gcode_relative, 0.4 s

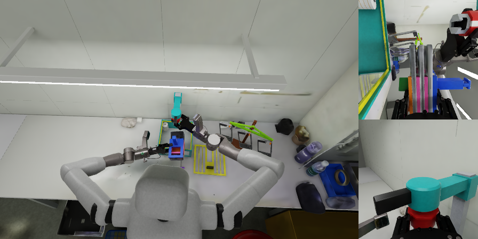R 533 -20 293, 58 82 1, 82 -58 0, 46. L 400 4 181, 20 -97 16, -2 16 99, 50. Camera -126 -46 1235, 57 1 -82, 3 -100 1

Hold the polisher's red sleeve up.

T1 G91 G1 X0.0 Y0.0 Z0.0 A0.0 B0.0 C0.0 S0.0
T2 G91 G1 X46.0 Y31.7 Z-4.4 A3.1 B0.6 C4.6 S7.7
